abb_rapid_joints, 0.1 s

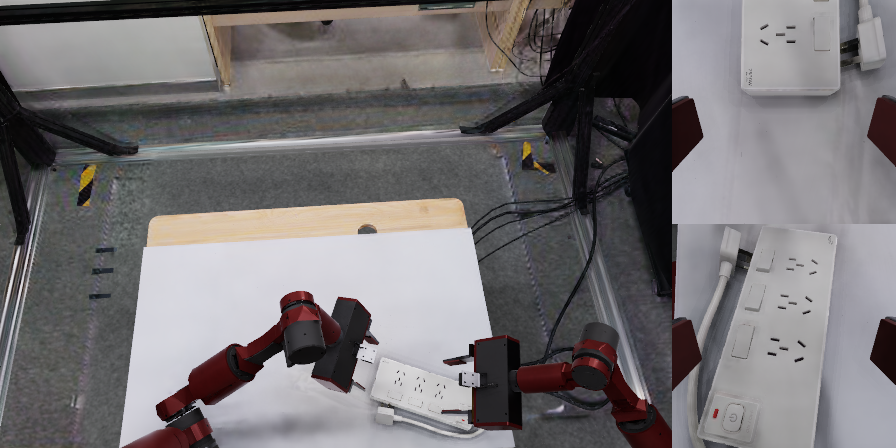R joints 115 -53 -112 -120 75 88 -32, 267 -207 80, 12 64 -76, 98 -19 -1, 92. L joints -112 -106 152 -101 -31 104 33, 326 -41 80, -15 -41 -90, -93 37 -1, 91. Camera 70 26 1203, 46 -2 -89, -7 -100 -1
T_ROB_R: MoveAbsJ [115.4,-52.9,-111.9,-119.7,75.2,88.3,-31.5], vmax, fine, tool0;
T_ROB_R: g_MoveTo 92.0;
T_ROB_L: MoveAbsJ [-112.1,-106.2,152.4,-101.3,-31.4,103.5,33.3], vmax, fine, tool0;
T_ROB_L: g_MoveTo 91.4;

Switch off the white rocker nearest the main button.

T_ROB_R: MoveAbsJ [115.3,-52.7,-111.8,-119.8,75.0,88.2,-31.5], vmax, fine, tool0;
T_ROB_R: g_MoveTo 90.9;
T_ROB_L: MoveAbsJ [-112.1,-106.2,152.5,-101.1,-31.5,103.9,33.3], vmax, fine, tool0;
